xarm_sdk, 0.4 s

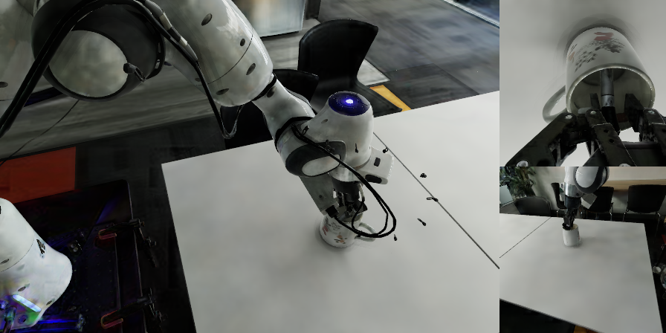R 713 -56 109, 22 -1 -97, 4 100 0, 32. Camera 308 -440 766, 25 65 -72, 94 -34 1
arm.set_servo_cartesian([712.9, -56.5, 109.0, 179.8, 13.0, 177.9])
arm.set_gripper_position(309)

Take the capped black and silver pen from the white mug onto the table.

arm.set_servo_cartesian([720.3, -56.3, 89.1, 180.3, 14.7, 177.4])
arm.set_gripper_position(310)
